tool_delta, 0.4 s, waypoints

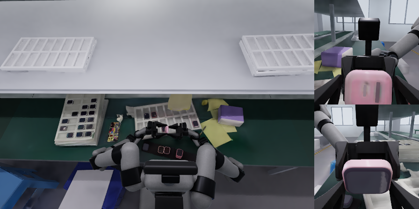R 49 1059 440, -98 -17 3, 2 0 100, 49. L 32 1041 441, 98 -20 -2, -2 0 -100, 59. Camera 1220, -2 85 52, 100 3 0

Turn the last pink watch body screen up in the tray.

R496502478501489499458 L499495473500496500501
